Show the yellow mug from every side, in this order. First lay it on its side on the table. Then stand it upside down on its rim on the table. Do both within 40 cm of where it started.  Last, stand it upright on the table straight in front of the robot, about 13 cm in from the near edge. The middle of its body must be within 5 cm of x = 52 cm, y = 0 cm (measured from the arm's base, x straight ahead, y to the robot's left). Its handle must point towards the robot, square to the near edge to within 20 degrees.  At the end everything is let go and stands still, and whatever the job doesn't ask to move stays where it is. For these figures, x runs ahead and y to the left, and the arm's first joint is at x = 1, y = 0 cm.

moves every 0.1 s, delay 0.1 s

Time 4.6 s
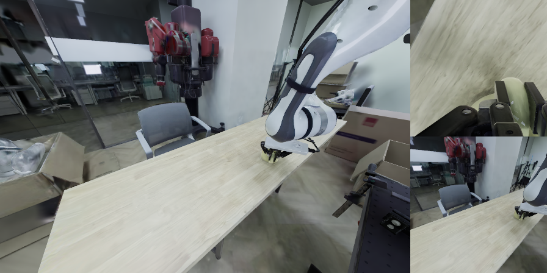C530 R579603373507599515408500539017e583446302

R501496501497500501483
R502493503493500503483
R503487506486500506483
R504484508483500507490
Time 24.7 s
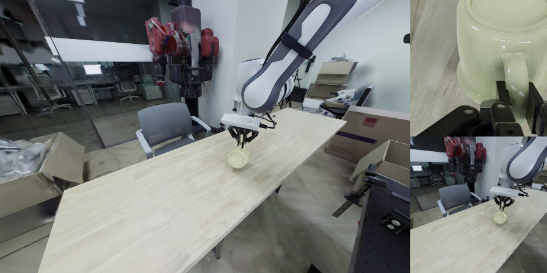C530 R541585378502600500414501551017e592444306

R505506514483502511490
R506508514483503511490
R506509514484503511490
R506511512484502511490
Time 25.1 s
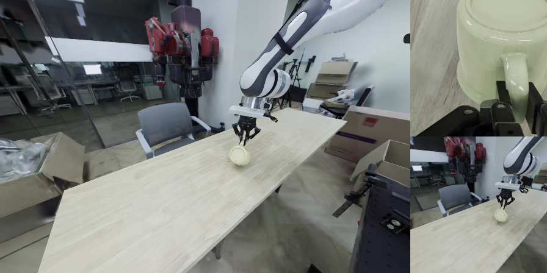C530 R545587384487597478416501555017e600451317

R506512512484502511490
R506513512484502511490
R505513512485502511490
R505514510485502511490
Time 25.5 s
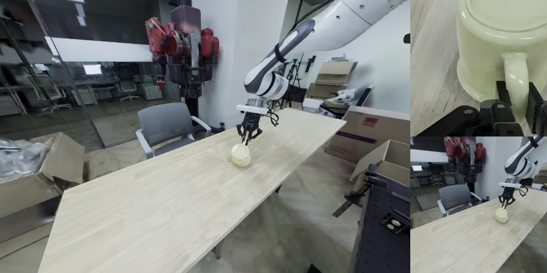C530 R549592388472586457418502557017e607465327

R505514511485502512490
R506514510485503512490
R505513510486503511490
R502507507492501507490
